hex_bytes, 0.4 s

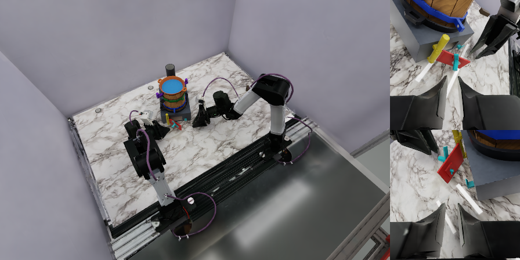R -3 892 611, -95 29 -13, -4 30 95, 24. L -150 869 560, 58 22 79, 75 -51 -42, 19. Camera 940, 0 85 53, 100 0 0

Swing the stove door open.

800800800800800800B61805802802800800800C48
